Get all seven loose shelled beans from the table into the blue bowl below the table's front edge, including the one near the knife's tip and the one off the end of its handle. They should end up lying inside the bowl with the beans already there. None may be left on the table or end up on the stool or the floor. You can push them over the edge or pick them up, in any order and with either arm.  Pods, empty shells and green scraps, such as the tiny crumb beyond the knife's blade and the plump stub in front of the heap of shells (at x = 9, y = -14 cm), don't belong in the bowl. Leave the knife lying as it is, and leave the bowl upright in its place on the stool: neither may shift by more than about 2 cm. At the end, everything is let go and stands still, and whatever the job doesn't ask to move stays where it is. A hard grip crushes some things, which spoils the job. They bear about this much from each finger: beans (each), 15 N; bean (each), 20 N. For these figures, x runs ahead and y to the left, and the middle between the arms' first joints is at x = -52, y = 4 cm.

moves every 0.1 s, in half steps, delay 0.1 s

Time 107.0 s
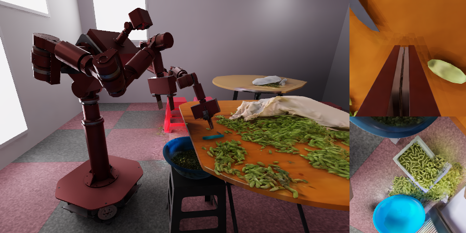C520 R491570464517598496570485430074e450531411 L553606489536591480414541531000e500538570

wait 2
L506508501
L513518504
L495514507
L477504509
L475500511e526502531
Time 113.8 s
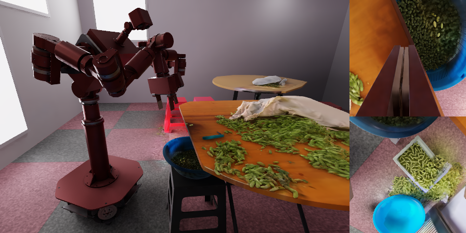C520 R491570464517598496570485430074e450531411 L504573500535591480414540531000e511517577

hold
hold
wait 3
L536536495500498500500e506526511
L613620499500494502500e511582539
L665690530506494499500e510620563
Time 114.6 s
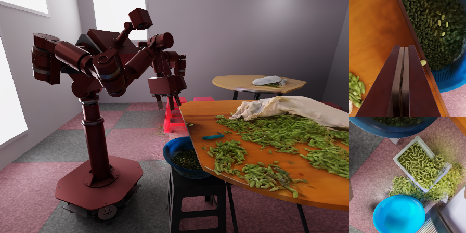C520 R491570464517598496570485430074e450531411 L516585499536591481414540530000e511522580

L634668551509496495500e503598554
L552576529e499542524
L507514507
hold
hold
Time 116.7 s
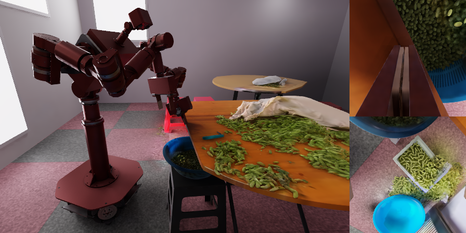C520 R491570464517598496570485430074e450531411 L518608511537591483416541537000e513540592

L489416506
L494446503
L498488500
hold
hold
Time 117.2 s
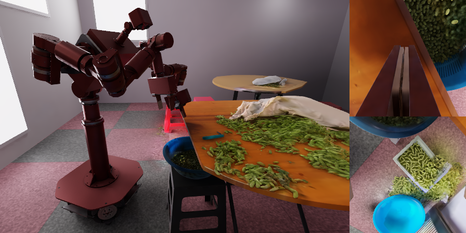C520 R491570464517598496570485430074e450531411 L516598512537591483417541537000e514535590

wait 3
L484460486500500500540
L466420470500500500540
L461408463500500500540
L461408465500500500534
L459408465500502500516
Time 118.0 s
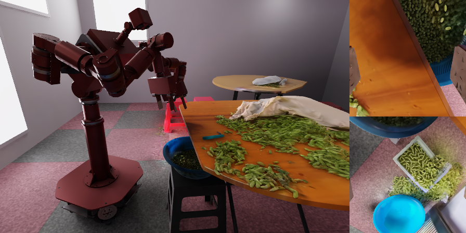C520 R491570464517598496570485430074e450531411 L508580506537592484416540537071e512527582

L459408463
L477448479
L495488495e499478496
Le502486502
hold
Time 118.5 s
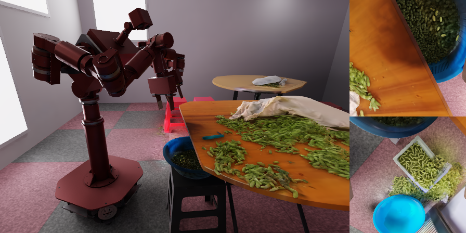C520 R491570464517598496570485430074e450531411 L503568501536592483416540537073e509517574

hold
hold
hold
hold
hold
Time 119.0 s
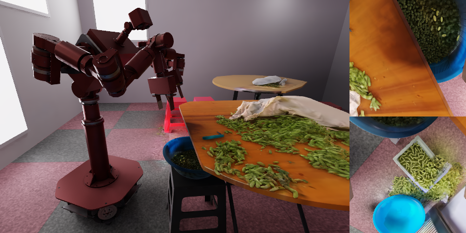C520 R491570464517598496570485430074e450531411 L503568501536592483416540537073e509517574

hold
hold
hold
hold
hold
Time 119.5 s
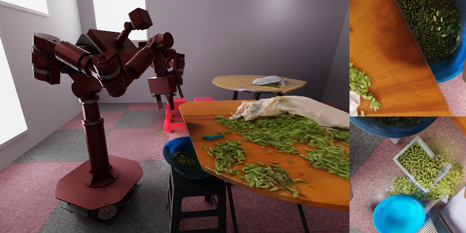C520 R491570464517598496570485430074e450531411 L503568501536592483416540537073e509517574

hold
hold
hold
hold
hold
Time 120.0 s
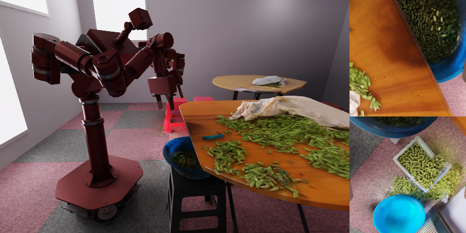C520 R491570464517598496570485430074e450531411 L503568501536592483416540537073e509517574

done
